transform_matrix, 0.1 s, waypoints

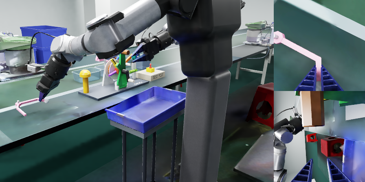R 299 92 208, 26 90 -35, -1 -36 -93, 28. L 465 513 61, 54 25 -80, 48 -88 5, 10. Camera -569 1004 473, 64 -69 -33, -73 -68 1
right matrix: 0.965 -0.005 0.264 0.299 -0.248 -0.358 0.900 0.092 0.090 -0.934 -0.346 0.208; gripper: 0.028
left matrix: 0.691 0.480 0.541 0.465 0.411 -0.876 0.252 0.513 0.594 0.048 -0.803 0.061; gripper: 0.010

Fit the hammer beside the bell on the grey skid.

right matrix: 0.952 0.086 0.295 0.311 -0.223 -0.465 0.857 0.078 0.211 -0.881 -0.423 0.204
left matrix: 0.696 0.479 0.535 0.465 0.410 -0.877 0.252 0.513 0.590 0.043 -0.806 0.061; gripper: 0.000
